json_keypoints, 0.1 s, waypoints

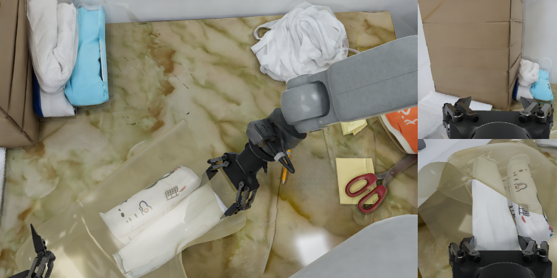R 321 -136 50, -7 68 -73, 100 2 -7, 79. L 420 214 206, 96 -14 -25, -15 -99 -2, 89. Camera 119 -5 1056, 30 -18 -94, -52 -85 0
{"right": {"points": [328.9, -217.4, 138.1, 271.6, -137.4, 53.4, 370.6, -135.2, 46.5]}, "left": {"points": [304.7, 230.7, 236.1, 411.5, 160.0, 204.4, 427.7, 268.2, 206.8]}}

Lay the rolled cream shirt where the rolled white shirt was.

{"right": {"points": [337.1, -259.2, 175.0, 280.4, -178.9, 89.8, 380.6, -177.4, 83.7]}}
